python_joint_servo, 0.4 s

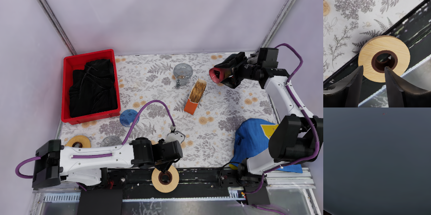R joints -7 92 74 -28 -41 60, 409 -220 240, 62 58 -53, -42 -33 -85, 70. L joints -80 79 55 -45 -9 -40, 56 32 108, 24 -32 -91, -64 -76 10, 34. Camera -110 27 892, 48 1 -88, -1 -100 -2
right.servo_j([-0.126, 1.600, 1.289, -0.482, -0.709, 1.045])
right.gripper.move(0.070)
left.servo_j([-1.402, 1.370, 0.951, -0.786, -0.149, -0.698])
left.gripper.move(0.034)

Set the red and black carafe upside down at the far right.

right.servo_j([-0.149, 1.669, 1.274, -0.260, -0.531, 0.787])
right.gripper.move(0.030)
left.servo_j([-1.486, 1.386, 0.880, -0.817, -0.196, -0.726])
